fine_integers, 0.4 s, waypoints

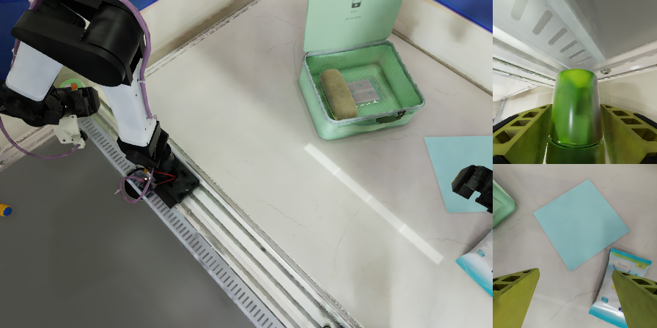R 406 -246 109, 54 13 -83, 21 -98 -2, 92. L -41 572 53, 45 54 -71, -78 63 -2, 55. Camera -89 -55 692, 31 30 -90, 71 -70 1
40644,-24618,10911,-29157,-3071,-8878,9184,-4056,57169,5315,-10458,21634,4025,5541

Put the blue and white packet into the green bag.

38374,-34518,7369,-29766,1436,-10932,9294,-4066,57183,5338,-10458,21634,4026,5078
